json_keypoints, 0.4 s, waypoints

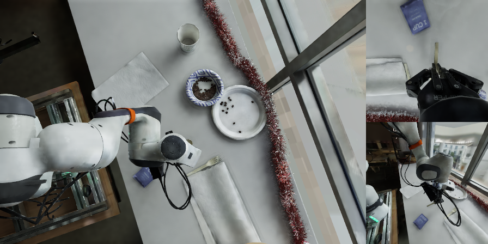R 413 -123 54, 0 1 -100, -1 100 1, 11. Camera 439 -155 1255, 3 10 -99, 94 -34 0
{"arm": {"points": [413.5, -124.4, 174.0, 413.3, -138.6, 53.8, 413.0, -107.5, 54.2]}}

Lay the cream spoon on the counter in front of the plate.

{"arm": {"points": [423.2, -139.1, 145.2, 423.6, -149.3, 25.3, 423.6, -129.3, 25.2]}}
